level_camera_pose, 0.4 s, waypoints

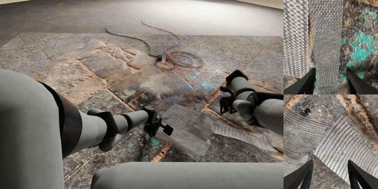R 474 609 465, 0 100 0, 100 0 9, 51. L 76 739 412, 5 100 -3, -49 0 -87, 45. Base. Camera 755, 1 72 70, 100 -2 0
R619652366500600500600500509051 L519685353505600497451500413045 B500500500

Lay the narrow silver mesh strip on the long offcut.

R619652366500600501600500509052 L520685353504600498451500413041
